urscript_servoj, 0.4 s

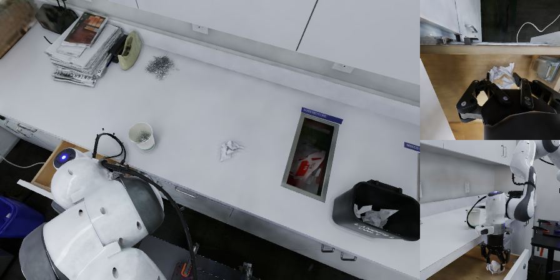R joints 45 50 13 -105 -21 154 -16, 316 533 -123, 0 0 -100, -100 4 0, 67. Camera 220 33 867, 41 15 -90, 33 -95 -1
servoj([0.7877, 0.8741, 0.2308, -1.8403, -0.3714, 2.6823, -0.2867])
rq_move(61)

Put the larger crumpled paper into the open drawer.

servoj([0.7909, 0.8768, 0.2273, -1.8377, -0.3721, 2.6877, -0.2815])
rq_move(177)
